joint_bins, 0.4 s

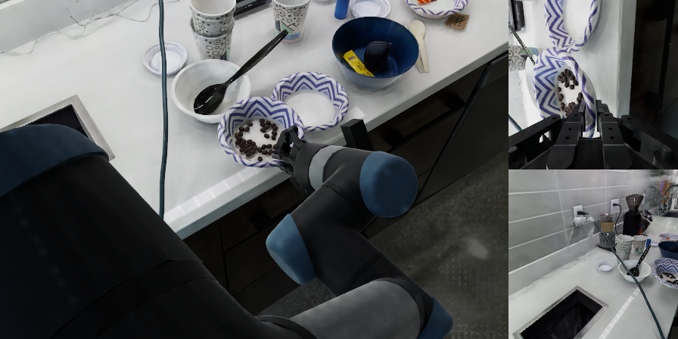R joints -212 -93 144 -150 -44 12, 460 80 75, 46 55 -69, -45 -52 -72, 12. Camera -24 -12 811, 52 15 -84, 28 -96 0

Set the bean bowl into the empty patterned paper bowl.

128 128 128 128 128 128 35
